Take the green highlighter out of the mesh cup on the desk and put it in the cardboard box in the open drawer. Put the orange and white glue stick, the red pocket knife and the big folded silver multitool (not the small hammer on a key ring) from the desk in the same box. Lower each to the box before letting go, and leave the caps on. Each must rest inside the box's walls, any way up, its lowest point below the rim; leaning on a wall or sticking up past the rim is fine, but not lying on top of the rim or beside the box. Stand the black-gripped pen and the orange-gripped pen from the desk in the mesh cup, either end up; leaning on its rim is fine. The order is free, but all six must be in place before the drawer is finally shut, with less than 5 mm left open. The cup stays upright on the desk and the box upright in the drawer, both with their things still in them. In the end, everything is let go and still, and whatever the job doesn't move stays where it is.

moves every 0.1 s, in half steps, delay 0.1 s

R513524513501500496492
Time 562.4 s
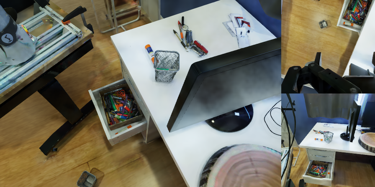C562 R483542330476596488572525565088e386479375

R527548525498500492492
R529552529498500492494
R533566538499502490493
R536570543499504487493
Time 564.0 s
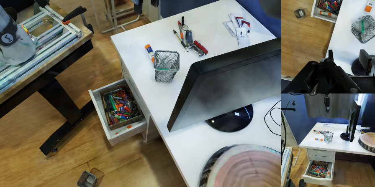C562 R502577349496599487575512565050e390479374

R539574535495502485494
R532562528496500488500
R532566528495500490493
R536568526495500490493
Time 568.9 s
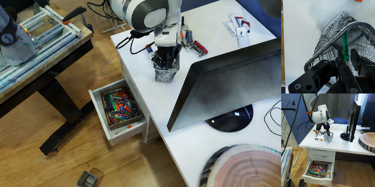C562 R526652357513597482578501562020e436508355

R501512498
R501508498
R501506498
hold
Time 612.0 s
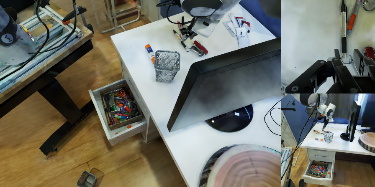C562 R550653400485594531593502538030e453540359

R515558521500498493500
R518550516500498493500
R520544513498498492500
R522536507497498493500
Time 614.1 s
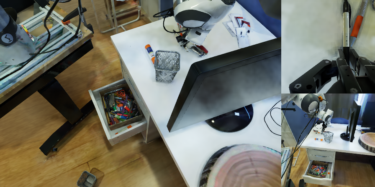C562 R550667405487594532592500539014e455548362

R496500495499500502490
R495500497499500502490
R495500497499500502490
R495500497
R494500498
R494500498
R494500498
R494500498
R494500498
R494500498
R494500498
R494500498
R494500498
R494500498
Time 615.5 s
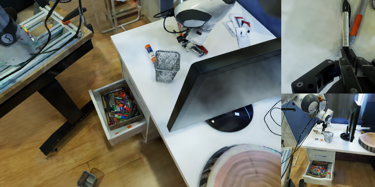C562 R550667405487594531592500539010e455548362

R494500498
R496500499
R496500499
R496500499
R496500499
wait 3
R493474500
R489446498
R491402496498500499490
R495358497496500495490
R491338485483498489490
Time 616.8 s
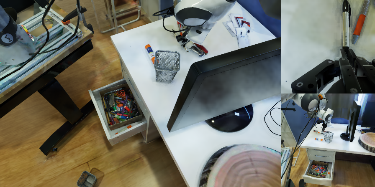C562 R549665404485594531592502539010e455546361

R483336472469496485490
R471356460460494481490
R464378453455494478490
R466396449453494474490
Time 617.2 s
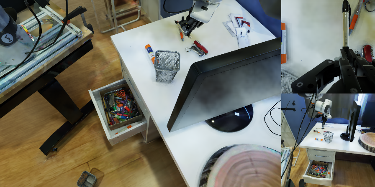C562 R548643399490598517591502541010e449527362

R471406450452494471490
R475408455453494469490
R478406457453494469490
R478404457454492468490
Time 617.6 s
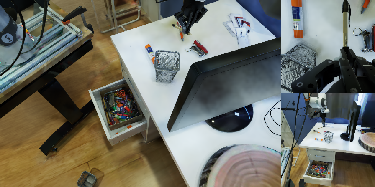C562 R543632389500600491590504543010e441512367

R478404457457492467490
R476406456457492467490
R473410454459490468490
R471418453461490468490
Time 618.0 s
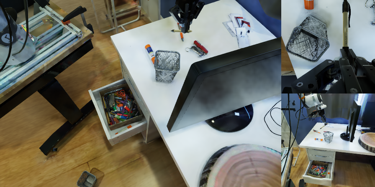C562 R539621378512593465590505544010e432501373

R468424453463490469490
R477440473475490476490
R476450477480490480490
R480458480484490480490
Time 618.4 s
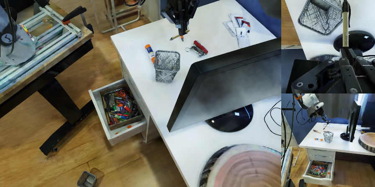C562 R535613367523581446589504544010e424494375

R483462479484492480490
R485466486487492484490
R493470503493492488490
R496474509497492491490
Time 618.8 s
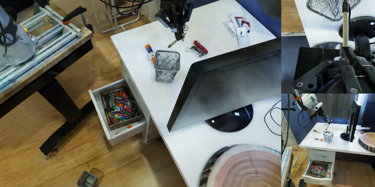C562 R531611359529573438589503545010e420491376

R500476512498492492490
R501478510498492492490
R502478511498492492490
R503478514498492492490
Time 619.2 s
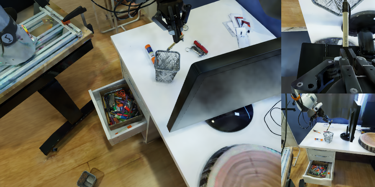C562 R529610355531570435589503545010e418490376

R503480514498492492490
R502480516498492492490
R504480519499494494490
R508480524501494496490
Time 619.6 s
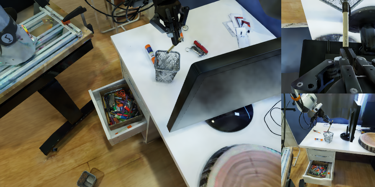C562 R527610353532567433589502545010e418490375

R510480528502494497490
R512480529502494497490
R512480529502494497490
R512480529502494497490
R510482525502494497490
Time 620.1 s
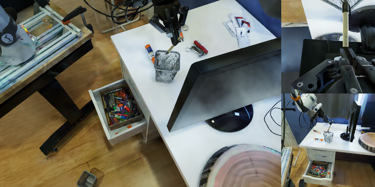C562 R527609353533567433589502546010e417489376

R508488517
R505496508
hold
R500506500
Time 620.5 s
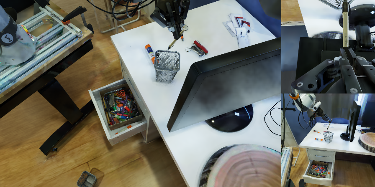C562 R529606356536566434588500548010e416489376

R500506500
R500506500
R502504501
hold
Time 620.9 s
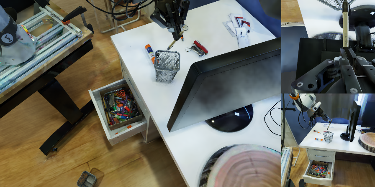C562 R528607356536566434588500548010e416489376

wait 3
R500526500
R502550501
R503578499
R506598499
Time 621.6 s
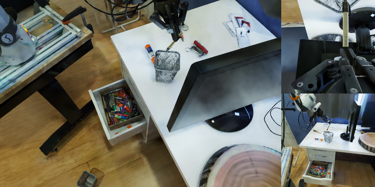C562 R528609356536567435587501548010e417490376

R508580498
R513582499
R519580500
R522564500
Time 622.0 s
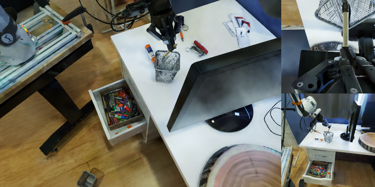C562 R526621356535567435587502549010e423493376

R522568500
R523564501
R523560501
R522554503
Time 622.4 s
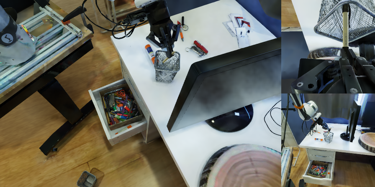C562 R526630356534568435587502549010e428498377

R522548503
R522540503
R521534501
R521530501
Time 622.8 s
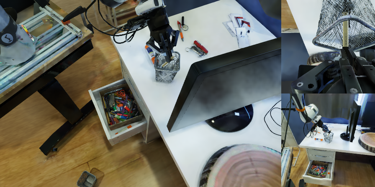C562 R526636356534568435587502548010e432501377

R519528503
R519528503
R518526502
R518522502501502496514
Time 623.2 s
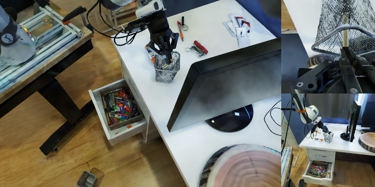C562 R526639356534568435587502548010e434503377

R518516502501502496513
R519512503501500496513
R518510502502500494505
R515508503
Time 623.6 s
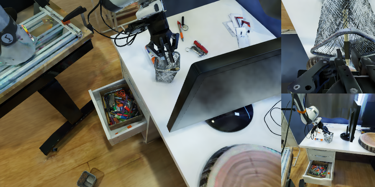C562 R527640356534568435587502548023e435504377

R513508502
R509508501
R506504502
hold
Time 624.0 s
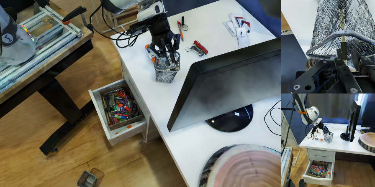C562 R528641356536567435588500548023e436505377

hold
hold
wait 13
R492474512
R485450523
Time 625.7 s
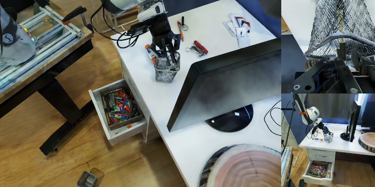C562 R529641356536567435588500548023e435505377

R479428539501502503500
R469414551504504505500
R477438564516510515500
R486466569526514522500
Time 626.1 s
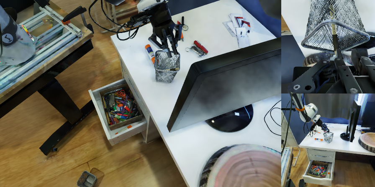C562 R529635361538568437587497549023e432501378

R502502570536518526500
R517530569542518527500
R533546567547518526500
R543558569552518527500
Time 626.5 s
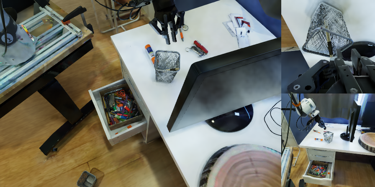C562 R528629372527579445591498542023e428498378

R547564574553518525500
R551566579556518524500
R552564584557518523507
R553562587558518521507
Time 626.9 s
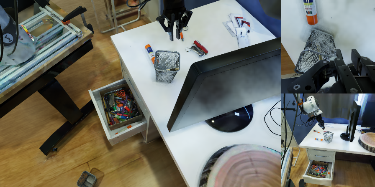C562 R533635383513593466595498531024e435504373

R553558587557518518505
R552556589559518519500
R551554590560518518500
R549550587558518517500
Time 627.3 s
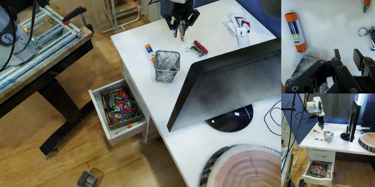C562 R539641394504599490597498522030e441512368

R538540566546514513500
R534536561542512513500
R529530555538510511500
R526524555537510510500
